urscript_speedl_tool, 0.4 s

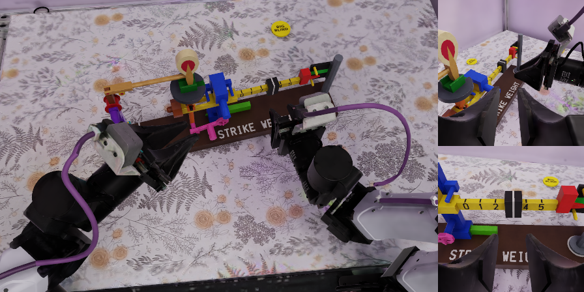R 115 674 388, -28 1 96, 96 0 28, 33. L -57 549 277, 74 -18 65, 66 -1 -75, 20. Camera 813, -1 91 42, 100 1 0

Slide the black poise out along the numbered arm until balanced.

speedl(in_tool([0.085, 0.061, -0.032, 0.16, -0.01, 0.00]), a=5) # right
rq_move(159) # right
speedl(in_tool([0.000, 0.000, 0.000, 0.00, 0.00, 0.00]), a=5) # left
rq_move(196) # left
